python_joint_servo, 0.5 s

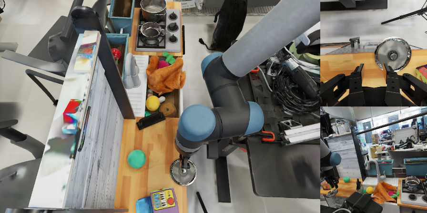R joints -166 -47 107 -150 -90 195, 533 274 187, 0 -1 -100, 0 100 -1, 36. Camera 600 450 886, 3 -44 -90, -100 -7 0
arm.servo_j([-2.889, -0.821, 1.870, -2.623, -1.574, 3.395])
arm.gripper.move(0.036)

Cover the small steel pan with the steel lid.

arm.servo_j([-2.803, -0.781, 1.817, -2.606, -1.574, 3.480])
